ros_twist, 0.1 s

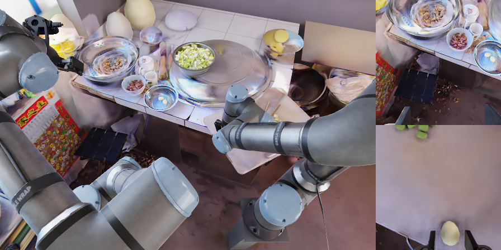R 355 -201 39, 0 0 -100, -58 -82 0, 39. L 372 376 435, 47 0 -88, 1 -100 0, 88. Camera -193 -28 940, 57 1 -82, 0 -100 -1

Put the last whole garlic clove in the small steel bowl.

right_twist: {linear: {x: 0.000, y: 0.000, z: 0.000}, angular: {x: 0.00, y: 0.00, z: 0.00}}
right_gripper: {position: 0.039}
left_twist: {linear: {x: 0.000, y: 0.000, z: 0.000}, angular: {x: 0.00, y: 0.00, z: 0.00}}
left_gripper: {position: 0.088}
